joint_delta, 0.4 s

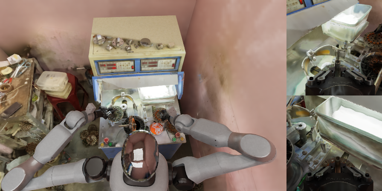R joints -77 -42 46 138 119 -13 15, 417 -112 189, 57 36 -73, 64 -76 12, 13. L joints 150 -12 -128 -134 -84 40 18, 391 198 226, 55 -56 -61, -71 -70 0, 13. Camera -107 -6 1263, 52 2 -86, 6 -100 2

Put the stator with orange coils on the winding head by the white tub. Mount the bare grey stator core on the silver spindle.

R432482515491493536537487 L497558496525477513457487
